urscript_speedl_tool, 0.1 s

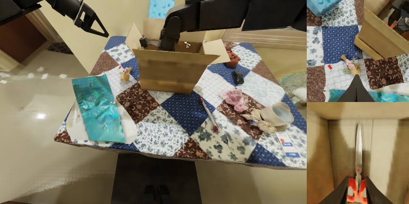R 38 309 365, -17 98 -9, 10 11 99, 27. L -183 195 411, 58 79 20, 52 -17 -84, 0. Base. Camera 435, 0 87 50, 100 -1 0

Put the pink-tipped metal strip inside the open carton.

speedl(in_tool([-0.020, -0.018, -0.003, 0.06, -0.14, 0.00]), a=5) # right
rq_move(183) # right
speedl(in_tool([0.000, 0.000, 0.000, 0.00, 0.00, 0.00]), a=5) # left
rq_move(255) # left
set_base([0.000, 0.000, 0.00])
